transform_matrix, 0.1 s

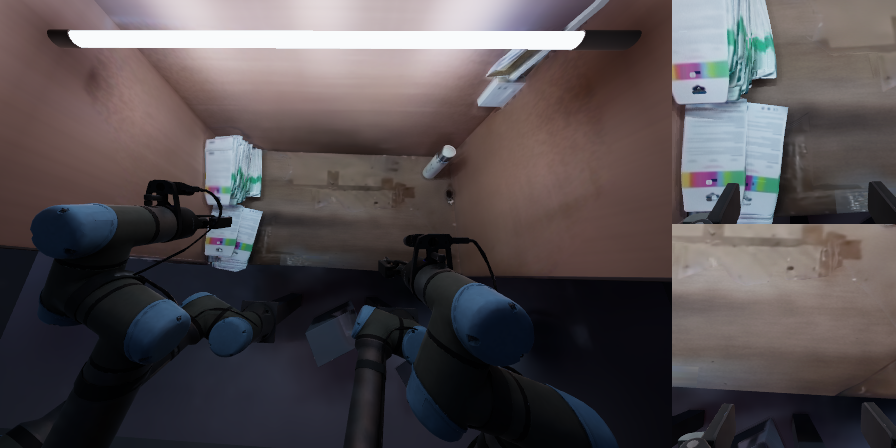R 257 -216 361, 32 1 -95, 4 -100 1, 87. L 358 329 355, 34 -2 -94, -3 -100 1, 87. Camera 214 -48 895, 25 3 -97, 4 -100 -2
right matrix: 0.946 0.044 0.322 0.257 0.044 -0.999 0.008 -0.216 0.322 0.007 -0.947 0.361; gripper: 0.087
left matrix: 0.939 -0.034 0.343 0.358 -0.030 -0.999 -0.016 0.329 0.344 0.005 -0.939 0.355; gripper: 0.087

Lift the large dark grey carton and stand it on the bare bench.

right matrix: 0.977 0.089 0.194 0.240 0.099 -0.994 -0.047 -0.186 0.188 0.066 -0.980 0.304
left matrix: 0.975 -0.041 0.218 0.333 -0.037 -0.999 -0.023 0.288 0.219 0.015 -0.976 0.300
